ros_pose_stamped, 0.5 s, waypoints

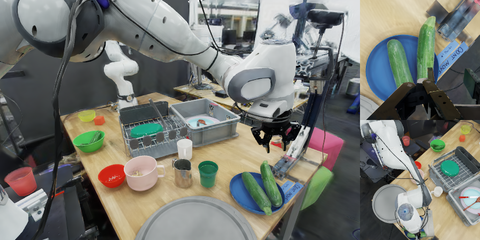R 770 -291 182, 27 -3 -96, 71 -68 21, 45. Camera 241 -523 534, 50 75 -43, 82 -58 -5
pose: {position: {x: 0.7700, y: -0.2907, z: 0.1816}, orientation: {x: 0.908, y: 0.397, z: 0.119, w: 0.066}}
gripper: {position: 0.0447}

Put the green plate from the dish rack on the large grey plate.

pose: {position: {x: 0.7788, y: -0.1026, z: 0.1845}, orientation: {x: 0.813, y: 0.557, z: 0.158, w: 0.061}}
gripper: {position: 0.0446}
